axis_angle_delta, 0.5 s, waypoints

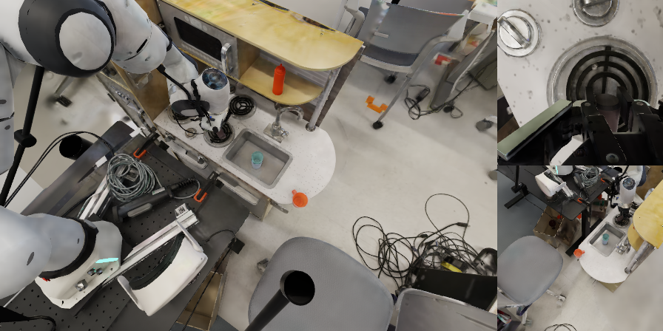R 558 55 48, 6 19 -98, 95 -31 -1, 27. Camera 224 -361 888, 30 23 -92, 60 -80 0

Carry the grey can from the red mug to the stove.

position: 0.0 0.1 -0.4; rotation: 0.39 -0.38 0.84 1.4; gripper: 0.0
